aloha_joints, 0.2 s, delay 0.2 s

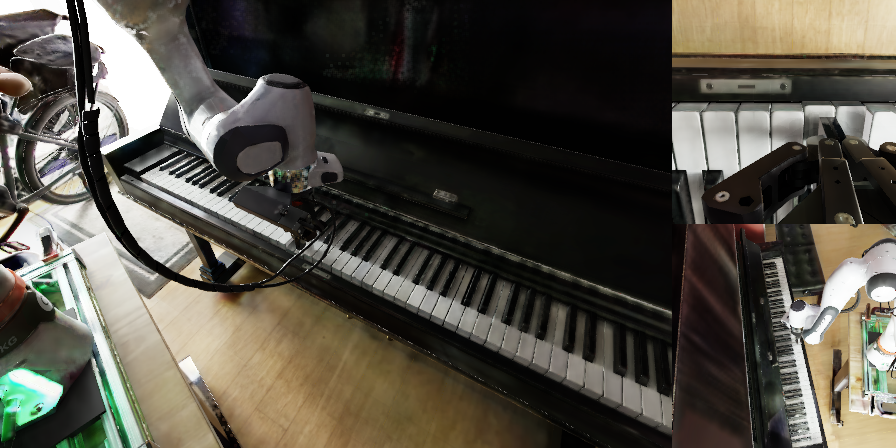R joints -6 22 1 -142 0 164 -23, 451 -37 5, -3 1 -100, -31 95 2, 1. Camera 209 -469 530, 45 56 -70, 76 -65 -4
[-0.102, 0.387, 0.015, -2.487, -0.008, 2.858, -0.394, 0.01]

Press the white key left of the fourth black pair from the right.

[-0.051, 0.284, 0.008, -2.549, -0.024, 2.846, -0.334, 0.00]
